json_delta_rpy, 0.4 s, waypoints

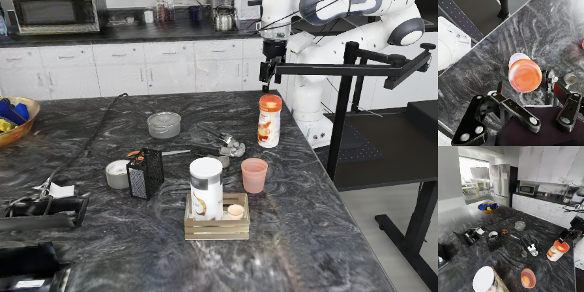R 218 199 209, 0 1 -100, 67 75 1, 90. Camera 606 1318 685, -16 -85 -51, -98 19 -1

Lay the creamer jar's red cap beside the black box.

{"arm": {"position": {"x": 0.1, "y": 1.3, "z": -46.1}, "rotation": {"roll": -0.5, "pitch": -0.1, "yaw": 0.1}}}
